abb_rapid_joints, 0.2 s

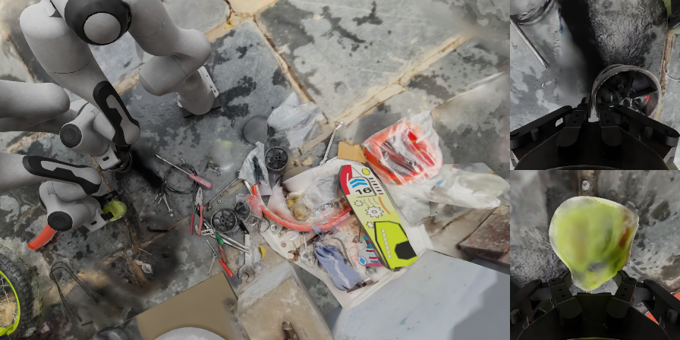R joints 1 7 -1 -161 -8 155 -52, 312 -248 29, -21 -6 -98, 26 -96 0, 62. L joints 23 -9 -96 -159 -27 159 -105, 151 -102 83, -1 -2 -100, 22 -98 2, 8. Camera 467 375 1170, -8 2 -100, 29 96 0
T_ROB_R: MoveAbsJ [1.4,6.5,-0.9,-161.2,-7.6,155.3,-52.1], vmax, fine, tool0;
T_ROB_R: g_MoveTo 62.4;
T_ROB_L: MoveAbsJ [23.2,-8.5,-95.6,-159.0,-26.7,158.8,-104.7], vmax, fine, tool0;
T_ROB_L: g_MoveTo 7.9;

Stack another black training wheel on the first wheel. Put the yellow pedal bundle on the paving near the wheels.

T_ROB_R: MoveAbsJ [1.3,6.6,-0.8,-161.2,-7.6,155.3,-52.1], vmax, fine, tool0;
T_ROB_R: g_MoveTo 22.5;
T_ROB_L: MoveAbsJ [30.6,-9.2,-103.0,-159.4,-27.2,159.4,-103.8], vmax, fine, tool0;
T_ROB_L: g_MoveTo 0.2;
